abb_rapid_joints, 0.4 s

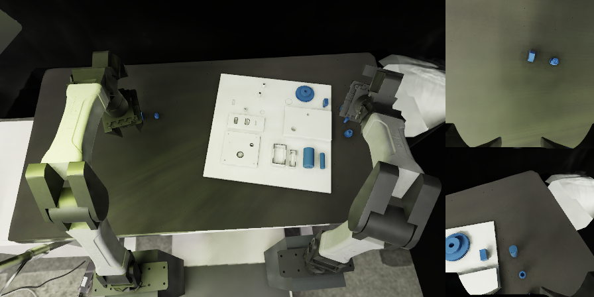R joints -24 96 65 -15 0 0, 391 -424 98, 64 -28 -71, -41 -91 0, 50. L joints -3 113 101 -67 -2 -12, 381 230 120, 21 3 -98, 17 -98 1, 51. Camera -20 -8 877, 40 -2 -92, -9 -100 -1
T_ROB_R: MoveAbsJ [-23.7,95.6,65.1,-14.8,0.1,0.1], vmax, fine, tool0;
T_ROB_R: g_MoveTo 49.9;
T_ROB_L: MoveAbsJ [-2.5,112.8,101.4,-67.0,-2.2,-12.4], vmax, fine, tool0;
T_ROB_L: g_MoveTo 50.7;

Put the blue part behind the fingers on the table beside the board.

T_ROB_R: MoveAbsJ [-14.4,103.2,74.7,-20.8,0.6,0.6], vmax, fine, tool0;
T_ROB_R: g_MoveTo 53.9;
T_ROB_L: g_MoveTo 50.5;
